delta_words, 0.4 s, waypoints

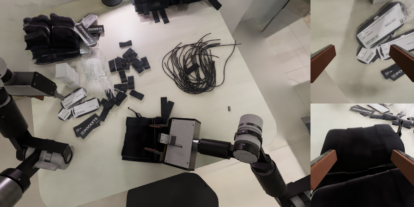R -49 584 43, -82 55 17, 20 0 98, 74. L -416 559 186, 2 100 -1, 100 -2 -4, 74. Camera 640, -6 96 27, 100 6 0

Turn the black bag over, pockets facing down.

R left 1 down 3 tipaway 0
